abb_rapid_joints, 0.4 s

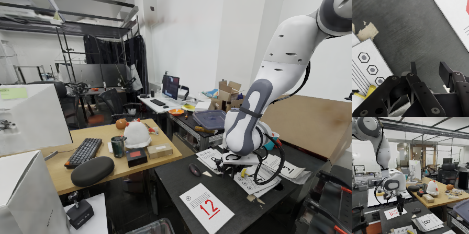R joints 12 46 -5 -126 17 171 35, 497 37 89, -1 -1 -100, 71 71 -2, 40. Camera 241 588 615, 72 -60 -36, -64 -77 0
MoveAbsJ [12.3,45.9,-5.2,-126.4,17.5,171.1,34.9], vmax, fine, tool0;
g_MoveTo 40.0;

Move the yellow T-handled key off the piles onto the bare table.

MoveAbsJ [3.3,42.6,-4.7,-130.5,21.1,173.0,34.4], vmax, fine, tool0;
g_MoveTo 39.5;
